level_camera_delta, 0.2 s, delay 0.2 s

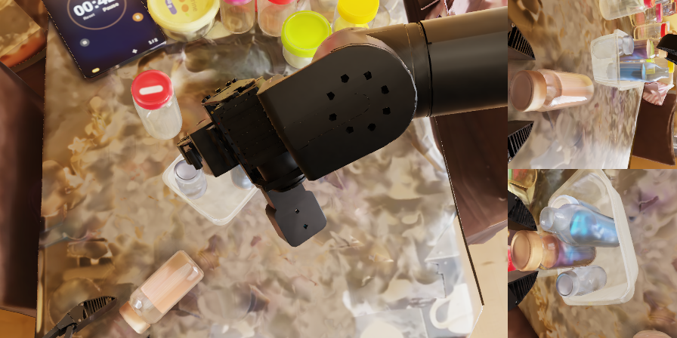R -59 607 266, -29 87 40, -81 0 -59, 43. L -168 721 37, 64 42 64, 70 1 -71, 66. Camera 746, 0 94 34, 100 0 0

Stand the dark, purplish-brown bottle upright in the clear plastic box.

R498521500500500500457 L500500500500500500499
